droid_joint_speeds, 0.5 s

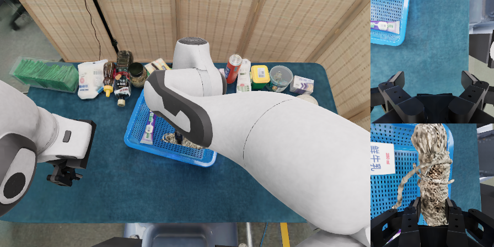R joints 11 21 14 -111 9 111 74, 457 10 165, -40 6 -91, -90 14 41, 34. L joints 0 -41 0 -154 0 113 45, 329 250 314, 0 1 -100, -100 0 0, 85. Camera 231 -21 843, 37 3 -93, 7 -100 0

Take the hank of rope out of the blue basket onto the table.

[-0.13, -0.14, -0.06, -0.19, -0.07, 0.00, -0.27, 1.00, 0.00, 0.00, 0.00, 0.00, 0.00, 0.00, 0.00, 0.00]
